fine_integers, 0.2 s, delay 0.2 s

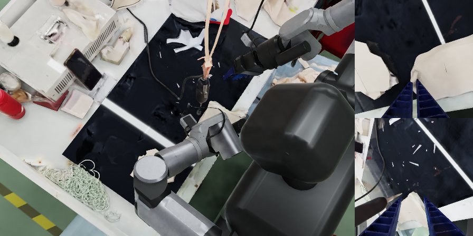R 274 -292 92, 50 37 -79, -54 -57 -61, 45. L 252 -7 18, 30 14 -94, -42 -87 -27, 8. Camera 157 207 1226, 16 -23 -96, -83 -56 0
27417,-29157,9232,-23323,9838,-4502,4478,25238,-653,1808,-28205,6832,-3858,819

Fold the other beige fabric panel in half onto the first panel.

27409,-29159,9226,-23321,9837,-4503,4520,25235,-652,1578,-28231,6844,-3844,0
